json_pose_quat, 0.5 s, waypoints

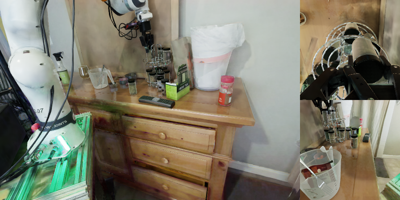R 523 342 223, 8 -10 -99, 73 68 -1, 45. Camera 214 -590 360, 25 86 -45, 94 -33 -10
{"arm": {"position": [0.523, 0.342, 0.223], "rotation": [0.056, 0.399, 0.915, -0.030], "gripper": 0.045}}

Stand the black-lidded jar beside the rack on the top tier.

{"arm": {"position": [0.525, 0.341, 0.211], "rotation": [0.062, 0.404, 0.912, -0.031], "gripper": 0.004}}
